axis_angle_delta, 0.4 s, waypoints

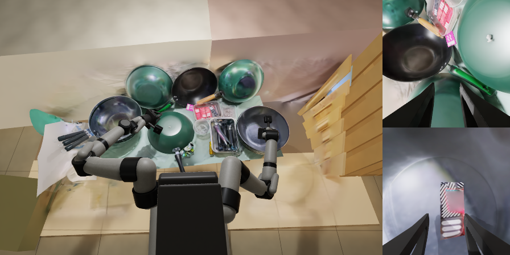R 426 -481 80, 49 -3 -87, -7 -100 0, 43. L 481 159 220, 55 -61 -58, -39 43 -81, 32. Camera -157 -1 1313, 46 -2 -89, -2 -100 1

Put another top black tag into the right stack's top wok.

right position: 3.8 4.7 9.2; rotation: -0.20 -0.98 -0.08 5.6; gripper: 4.3
left position: 0.0 0.0 0.0; rotation: 0.40 0.11 0.91 0.1
